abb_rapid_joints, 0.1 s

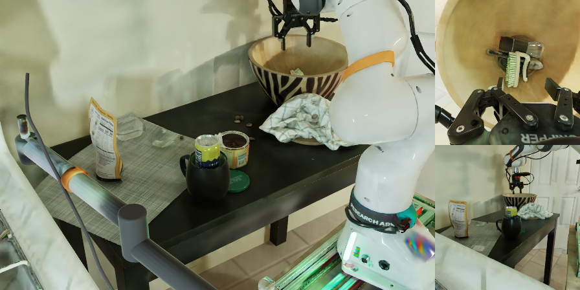R joints -27 51 -15 -60 8 105 -8, 595 -449 163, -12 1 -99, 52 85 -5, 77. Camera -423 842 855, 61 -58 -54, -69 -73 0
MoveAbsJ [-27.3,51.1,-14.6,-60.3,8.4,105.0,-8.5], vmax, fine, tool0;
g_MoveTo 76.7;

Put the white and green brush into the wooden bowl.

MoveAbsJ [-27.0,50.4,-14.9,-61.6,8.4,105.7,-8.5], vmax, fine, tool0;
g_MoveTo 76.2;
